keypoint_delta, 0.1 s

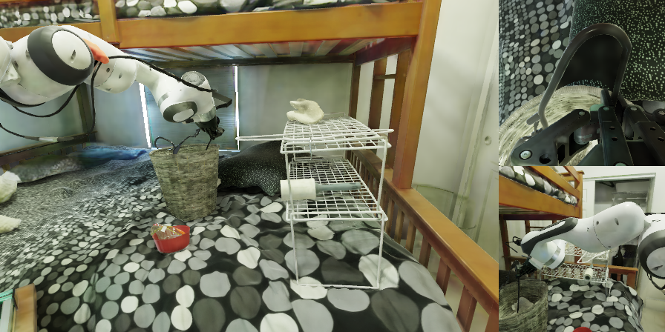R -158 212 1128, 5 66 75, 87 34 -36, 8. Camera 503, 0 29 96, 100 2 0

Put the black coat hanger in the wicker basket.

R502501499507503496494497502
